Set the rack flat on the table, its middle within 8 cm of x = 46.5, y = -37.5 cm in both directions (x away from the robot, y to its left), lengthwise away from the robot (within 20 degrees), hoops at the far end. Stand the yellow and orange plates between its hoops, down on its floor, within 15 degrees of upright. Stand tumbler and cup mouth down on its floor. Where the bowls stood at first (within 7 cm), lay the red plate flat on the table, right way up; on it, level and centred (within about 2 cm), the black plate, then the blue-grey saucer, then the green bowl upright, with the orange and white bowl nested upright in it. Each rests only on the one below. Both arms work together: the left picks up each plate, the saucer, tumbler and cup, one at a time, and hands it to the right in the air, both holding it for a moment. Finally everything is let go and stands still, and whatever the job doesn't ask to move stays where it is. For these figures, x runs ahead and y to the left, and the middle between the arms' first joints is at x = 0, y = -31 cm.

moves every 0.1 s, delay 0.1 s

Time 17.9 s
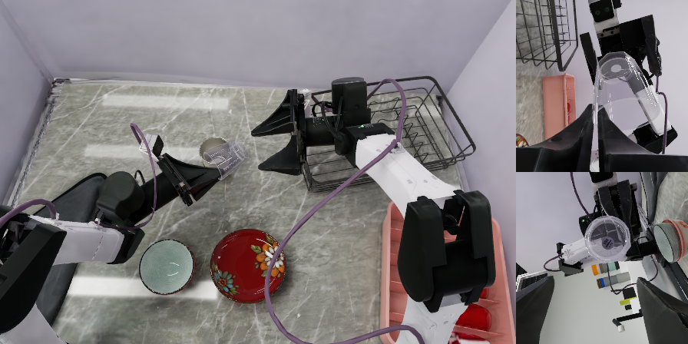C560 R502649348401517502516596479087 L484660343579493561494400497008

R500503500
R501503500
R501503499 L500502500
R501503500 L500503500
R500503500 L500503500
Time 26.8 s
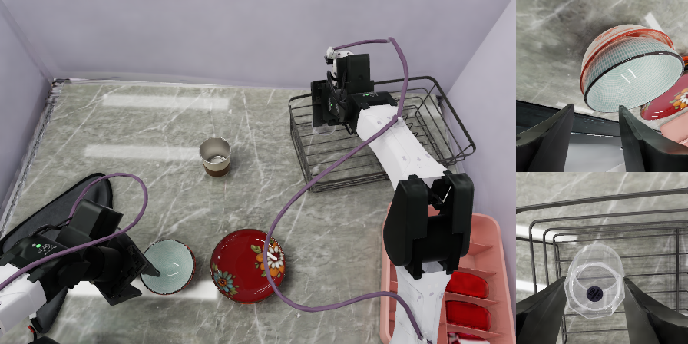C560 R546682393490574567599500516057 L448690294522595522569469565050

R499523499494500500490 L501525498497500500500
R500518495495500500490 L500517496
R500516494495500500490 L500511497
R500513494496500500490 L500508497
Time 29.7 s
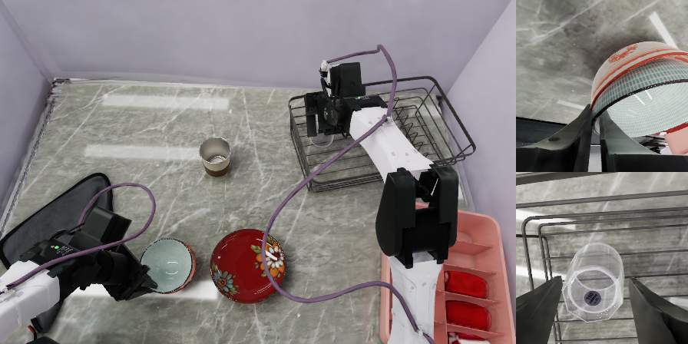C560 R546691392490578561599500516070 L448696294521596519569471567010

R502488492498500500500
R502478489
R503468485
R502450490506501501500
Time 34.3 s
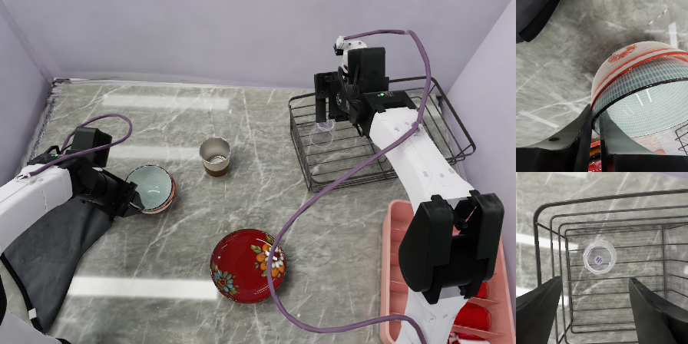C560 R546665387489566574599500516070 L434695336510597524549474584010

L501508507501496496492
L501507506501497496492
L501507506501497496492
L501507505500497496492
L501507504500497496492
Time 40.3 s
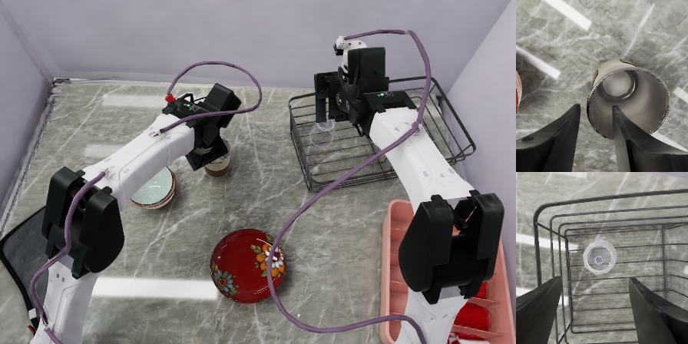C560 R546665387489566574599500516070 L470690367478587545585494553036

L495510501
L495510500
L495509500
L495508500
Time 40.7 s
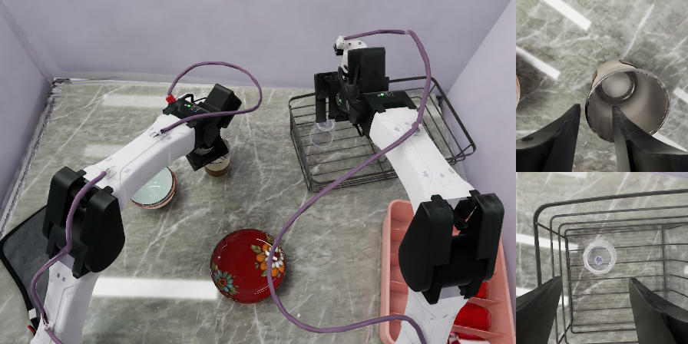C560 R546665387489566574599500516070 L470690367478587545585494553036

L495507500
L497503501
hold
hold
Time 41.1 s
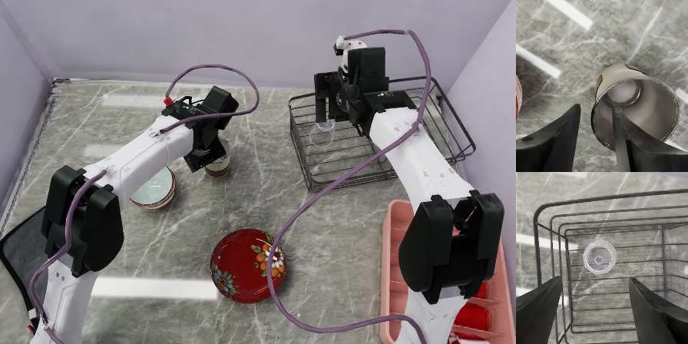C560 R546665387489566574599500516070 L469692367477587544584495554036

L502500499
L502500499
hold
L502500499
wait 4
L501500499499500499464
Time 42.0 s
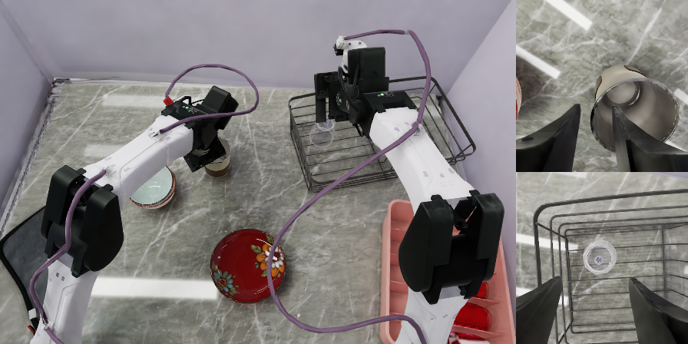C560 R546665387489566574599500516070 L469692368477587544584494554036

L501500499499500499464
L501499499500500499477
hold
hold
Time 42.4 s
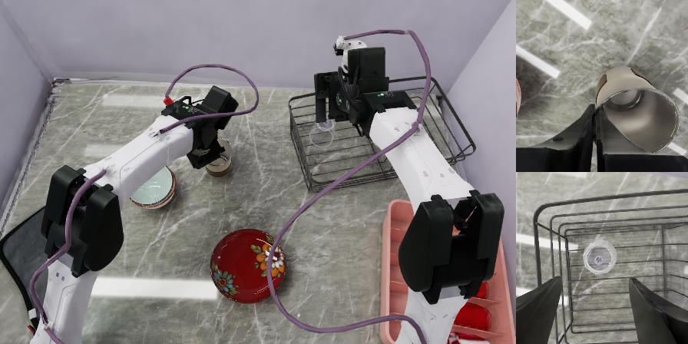C560 R546665387489566574599500516070 L469692368478587544584494554006

hold
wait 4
R495498493497499508517 L499495496498500501496
R490497486494499515517 L497489492496500502496
R486491475489498527512 L511474502505499492496
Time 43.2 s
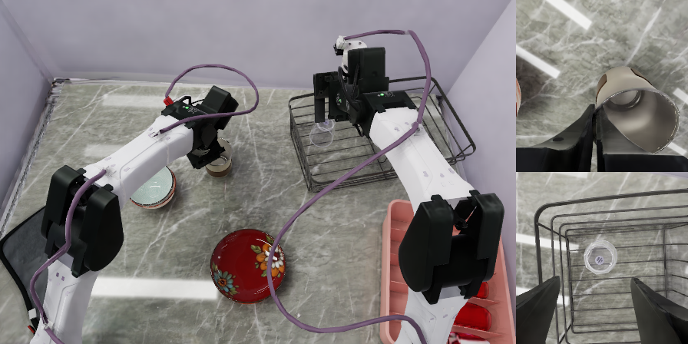C560 R545665387487566574599502516080 L469692367478587544584494554006

R485484465486498535500 L527458514516498482496
R488472457484499540500 L543441521527497470496
R489462452483499543500 L554424523536496461496
R488457451482499544500 L560412519541497455496
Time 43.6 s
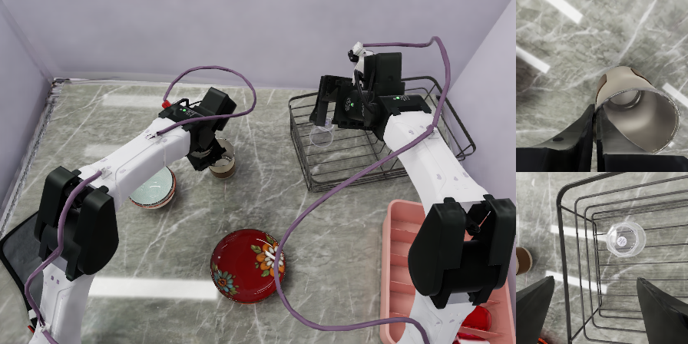C560 R544665380468568567594532512087 L472691366486587546581484556006

R487459450480498545500 L565407516543499451496
R487463449478497545500 L565412511541502449496
R488465448476496544500 L564415509540503447496
R489464448476495544500 L561417506539506446496
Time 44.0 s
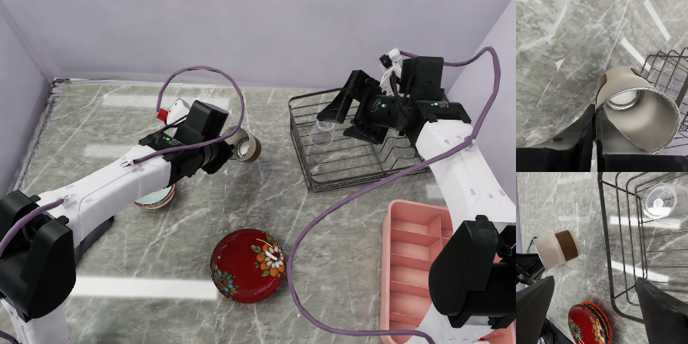C560 R543655367441557558570571501087 L487677364519568570563436545006

R490461449476494544500 L560414502539507445496
R491463452478494540500 L559410498539510444496
R493464457481494536500 L558406494540512443496
R496473467487496526500 L556408490539515443496
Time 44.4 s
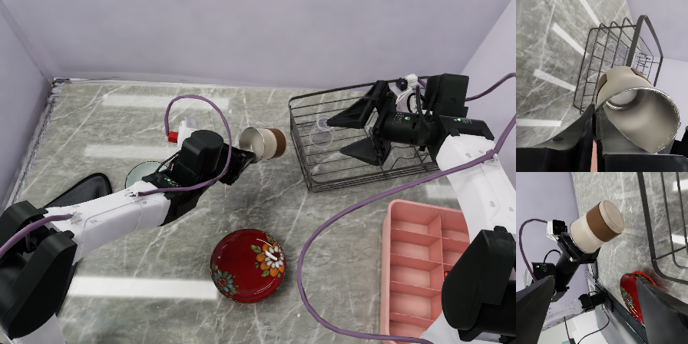C560 R542651357425544548543589485087 L500672361543544579537412529006

R499480475492497517500 L554419486537518444496
R499484484497497510500 L551446484531519451496
R498486489499497506500 L547465480526519458496
R497487491501497505500 L538478484519515469496
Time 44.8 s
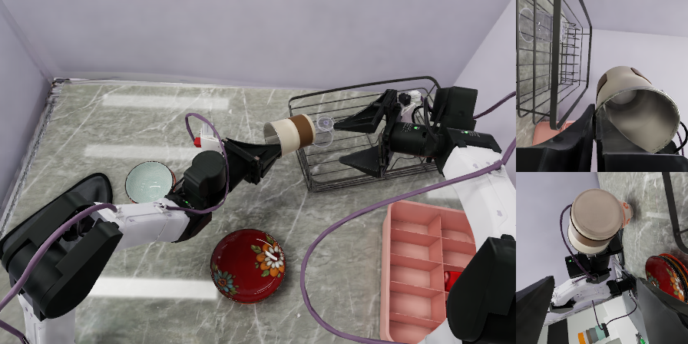C560 R542648352418536545529593477087 L517667358564502577496400507006

R498488492501497504500 L531477491516510478496
R498489492501497504500 L518461496515506482496
R498489492501497503500 L510453499515503485496
R498490493501498503500 L505455498513502487496
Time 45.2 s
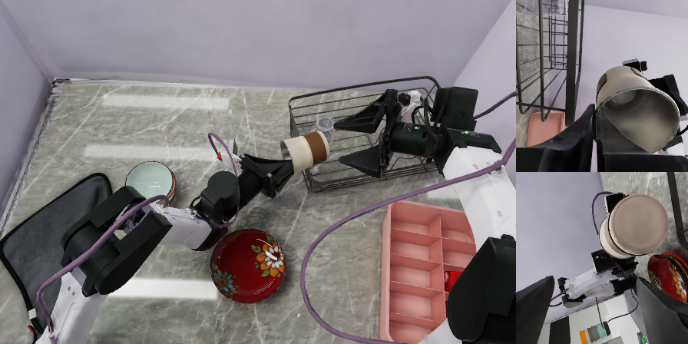C560 R542647351417535544527594477087 L524671356569493572485401504006

R499492494 L504460498511502489496
R500496496 L504465498510502491496
L504467498510502491496
R500504500 L503470498509501492496
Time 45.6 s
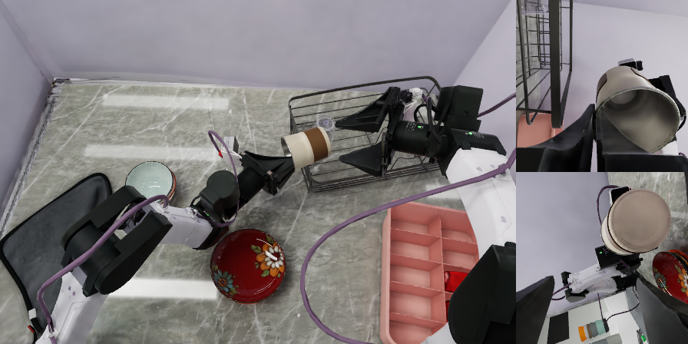C560 R542644350416532544526595480087 L524666357569487571481402501006

R500505500 L502478497507501494496
R500505500 L501489497504501497496
R500504501 L501497498
R500503501
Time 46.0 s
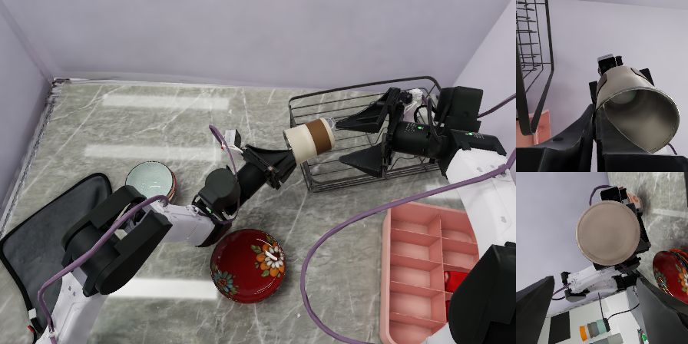C560 R542644350416532543525594479087 L525660356569479569476403495006

R500503501 L500502501
R500503501 L500503501
R500503501 L500503501
R500503501 L500502501
R500502501 L500502501
R500502501 L500502501
R500502501 L500502501
R500502501
R500502501 L500502501
R497506506500499498500 L500502501
R494509511501499497500 L500502501
R488512516502499497500 L500502501
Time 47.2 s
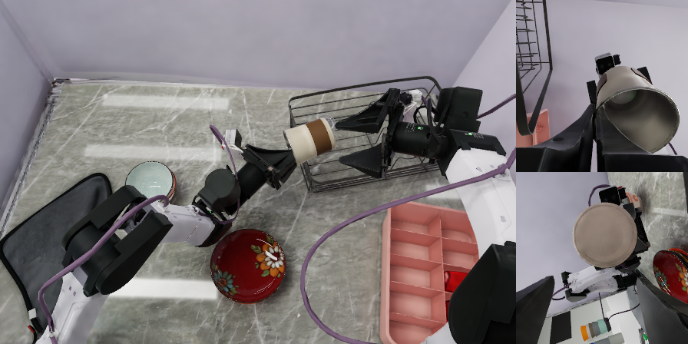C560 R542645350416533543525594478087 L525660356569478569475403495006

R483509520504498496500 L500502501
R478502521507498497500 L500502501
R477498522508499497500
R482496518507499498500
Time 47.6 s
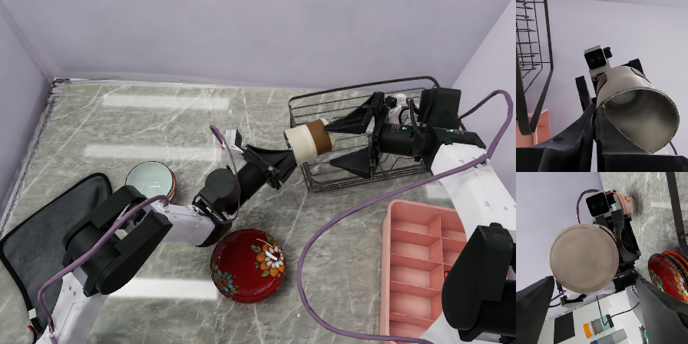C560 R536652353415536539527593474087 L525660356569479569476403495006

R485495513506499498500
R491493511506499499500
R495492509506500499500
R496490509507500499500
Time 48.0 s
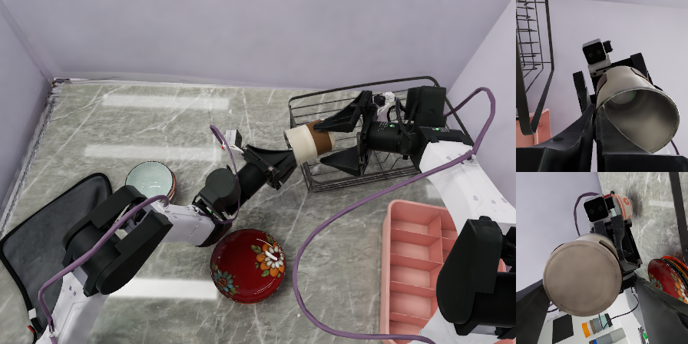C560 R534653355415537539528592474087 L525661356569479569476403495006

R497490508507500499500
R497490508507500499500
R497490507506500499500
R497491507506500499500
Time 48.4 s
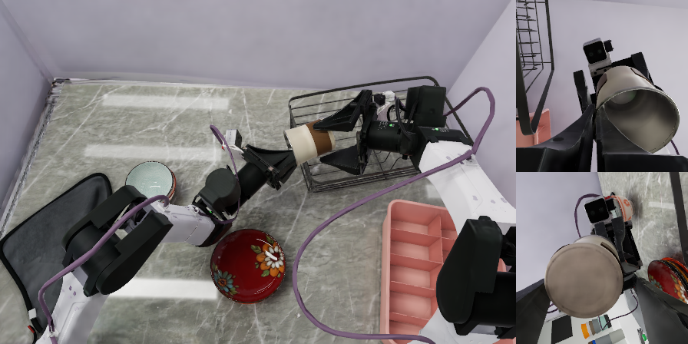C560 R534653355416536539528593475087 L525661356569479569476403495006

R498492505505499499500
R499496503
hold
R500502499
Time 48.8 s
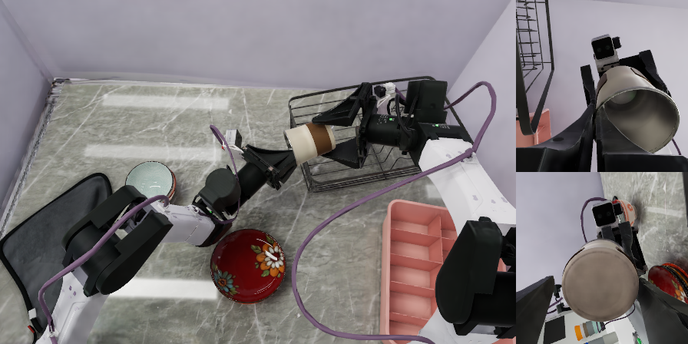C560 R533650357416535541529594480087 L525661356569479569476403495006

R500504499
R500504499
R500503499
R500502498
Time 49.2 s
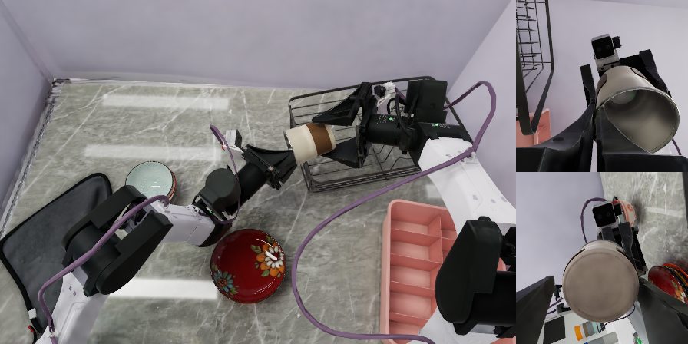C560 R533650357416535541529594480087 L525661356569479569476403495006

R500501498
hold
hold
hold
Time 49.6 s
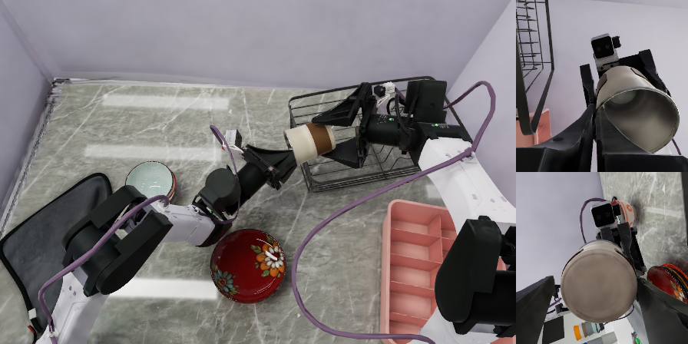C560 R533651357416535541530594481087 L525661356569479569476403495006

R500501498499500501460
R500501498499500501460
R500501499499500501460
R500500499499500501460
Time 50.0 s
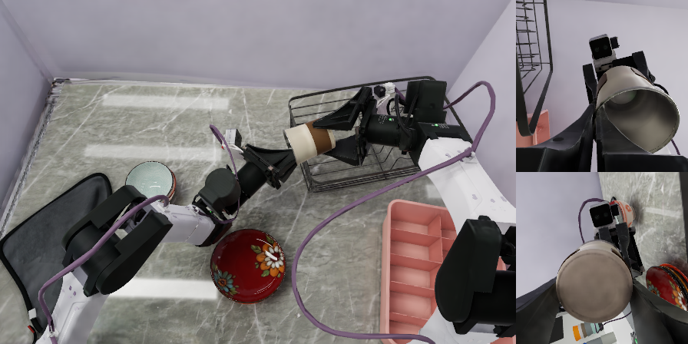C560 R533651357416536541530593481068 L525660356569479569475403495006

R500500499499500501460
R500500499499500501460
hold
hold
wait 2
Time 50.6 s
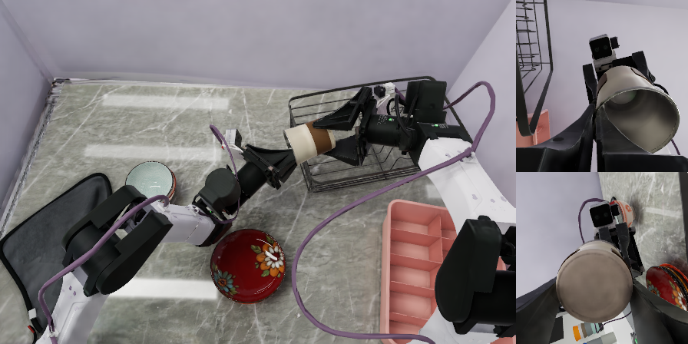C560 R533651357416536541530593481068 L525660356569479569475403495006

hold
hold
hold
R499499499
R499498499
R499499499
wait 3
L500500499500500500522
L500500499500500500522
L499500499500500500519
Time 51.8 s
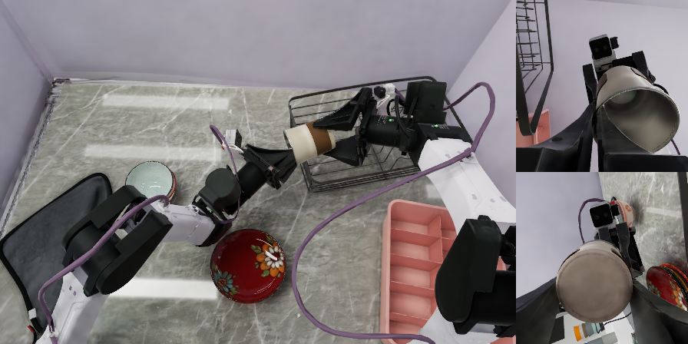C560 R533652357416535540529593479068 L525661356569479569476403495025

R500498500
R500498500
R500498500
R500498500
hold
R500498500
L494498494501499498500
R500498500 L489495489502499497500
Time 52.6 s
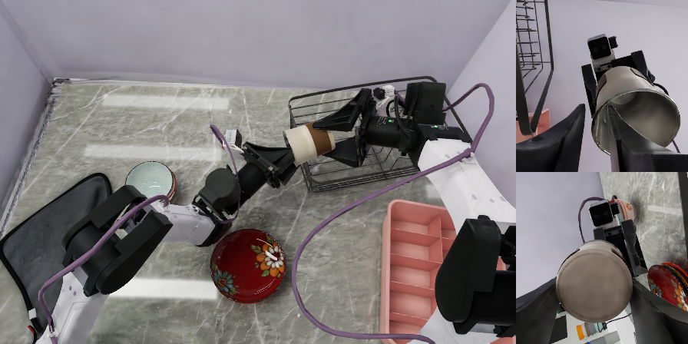C560 R533651357416535540529593479068 L525661356569479569476403495026

R505504503505502493490 L481500480501499500500
R511509506509503487490 L476500474501500502500
R520514512516506477490 L469510466495500512500
R529516518522508469490 L467520460490502522500
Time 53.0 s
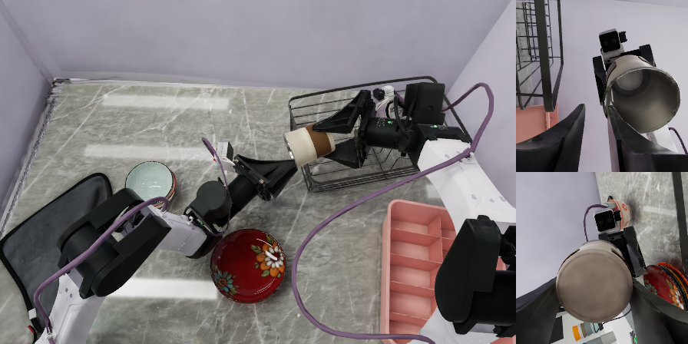C560 R533653357417538541533592481068 L520667350570484570480402498026

R537514523527509463490 L461527450485504531500
R542510525529509459490 L455535446480506538500
R546508526529509456490 L447544439475508542500
R548509527528510455490 L442552434471509545500
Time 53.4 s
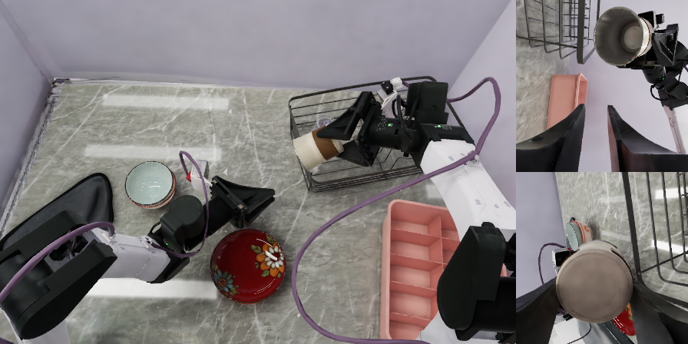C560 R542659361436554555563578497068 L505671332574515566510401511026

R548510526526510453490 L439554430468511545500
R547511525525509452490 L437554425466513544500
R547512525523509451490 L436551423465515542500
R548510527522509451490 L434546421464516540500
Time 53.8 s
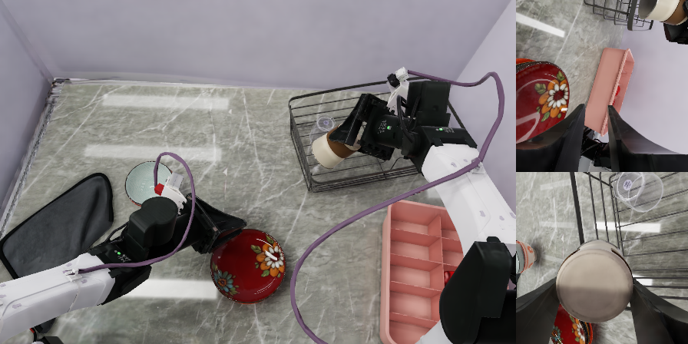C560 R551664364462564567588546505068 L489676315568551553544414526026

R546506525520509454490 L442533430468515533500
R541502523518508458490 L451517441474514526500
R530499518514506470490 L466504462483509516500
R519497513510505480490 L478497479490505510500
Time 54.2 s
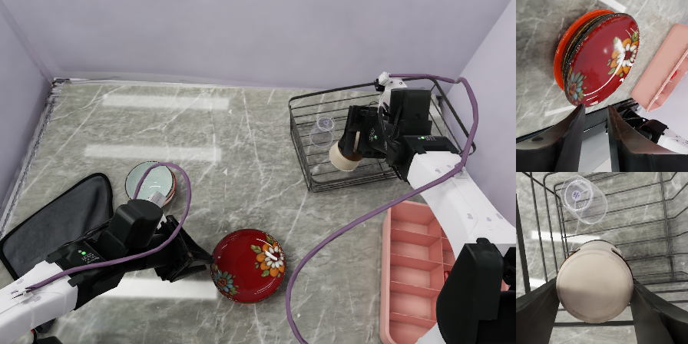C560 R559671367487568573599511507068 L475681301556576532568435535026

R515493511508505488490 L487496489493502505500
R513492510507505492490 L492496494495501503500
R512492510507505494490 L494498495496500502500
R511492510507504495490 L495498496497500502500
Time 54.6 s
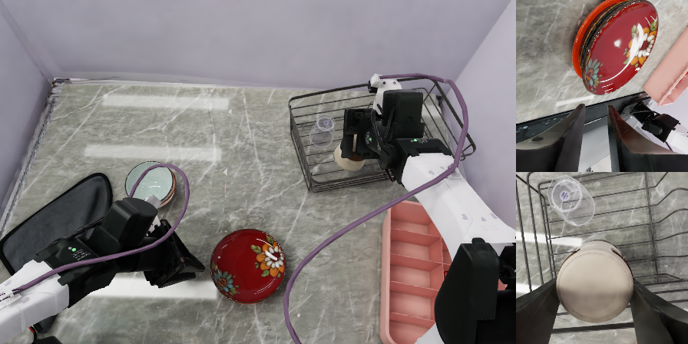C560 R559671367491567573600505508068 L473681299554579529571439535026

R511492509507504495490 L496497497497500501500
R511492509507504496490 L496497497
R509492508506504496490 L497497498
R507491507505503497490 L498497499
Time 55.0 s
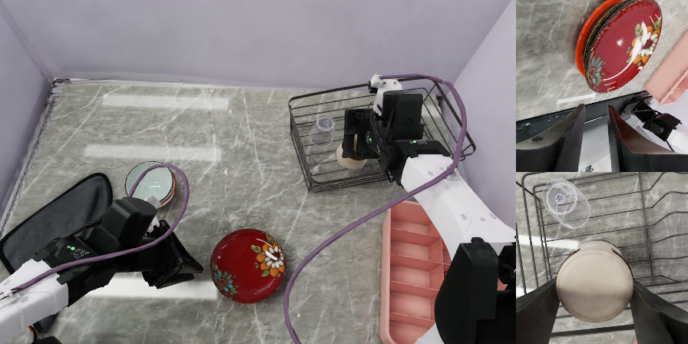C560 R561671368493566575600502507068 L472681298554580527571440536026

R505492505503502498490 L499499499
R503494502
R501496500
R500496500
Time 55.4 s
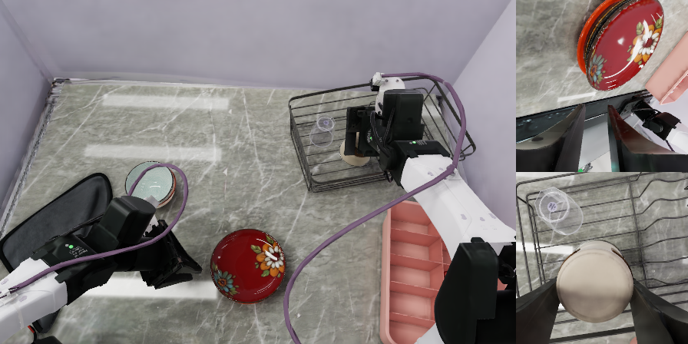C560 R562670369497564577600499505068 L472680298553581526572441537026

R500496500
R500497500
hold
hold
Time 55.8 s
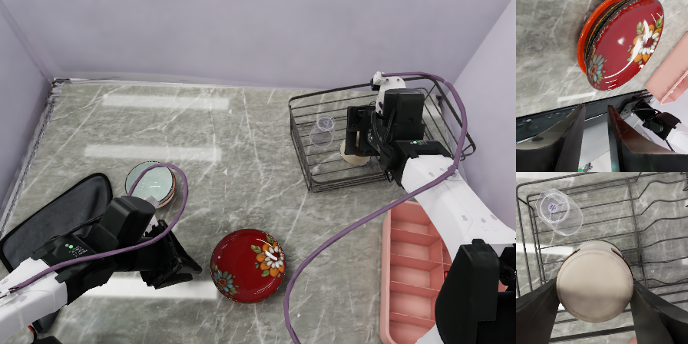C560 R562669369497563577600499505068 L472680298553581526572441537026

hold
R500508499495500501490 L506502503502498498500
R500517497490500500490 L511504506504497495500
R500527499484500499490 L519513505505497494500
R499540502480500499490 L523524502505497494500
R499548506480500499490 L523534498502498496500
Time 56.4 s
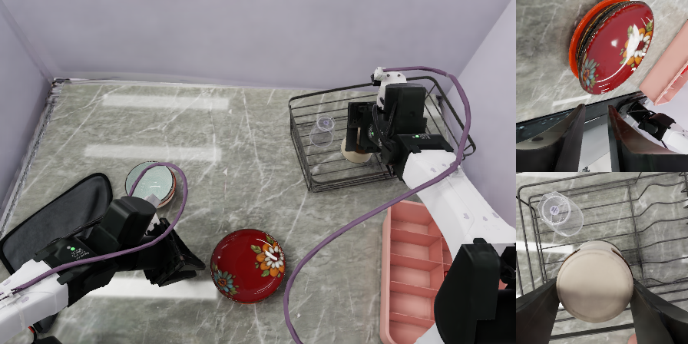C560 R562668371497566575600499505068 L475681298557577530568436535026

R500550506483500499490 L520538498500498499500
R500542504488500499490 L514535501498498501500
R500533504492500500490 L512530502499498502500
R500527501494500500490 L507523501499498502500
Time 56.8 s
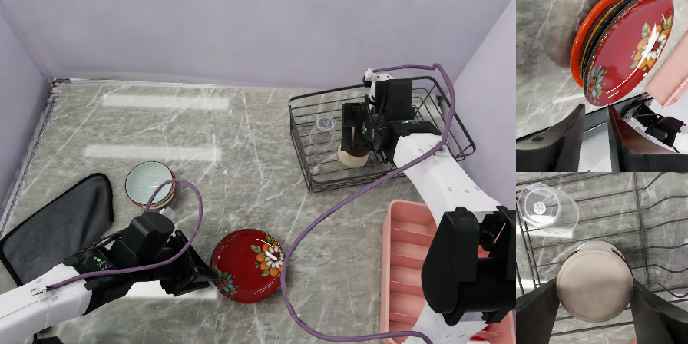C560 R562677374497574567600500505068 L480690297558577527569436535026

R500526499494500500490 L504521498498498503500
R500523499495500500490 L501517497498498502500
R500522499495500500490 L499515497498498502500
R500521499495500500490 L499513497498498502500
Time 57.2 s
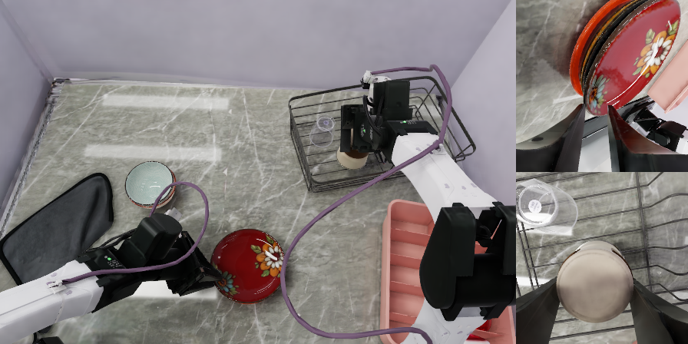C560 R562679374497575566600500505068 L481693298558577527569437535026

R500521499495500500490 L498513496498498503500
R500521499495500500490 L498513496498498503500
R500520499495500500490 L498513496498498503500
R499518499496500500490 L498512496498498502500
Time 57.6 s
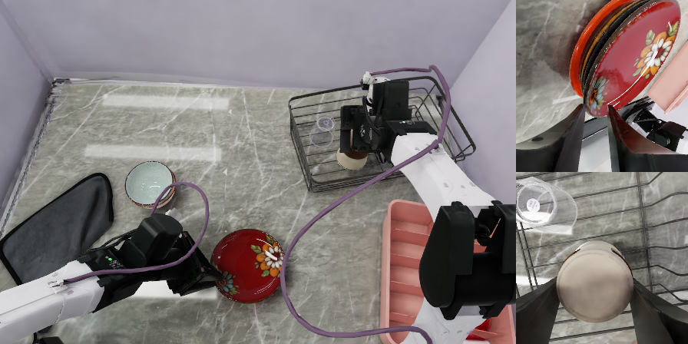C560 R562681374497576565600500505068 L481693297557577527569437536026

R499510499 L498508497
L500503500
hold
L501499501
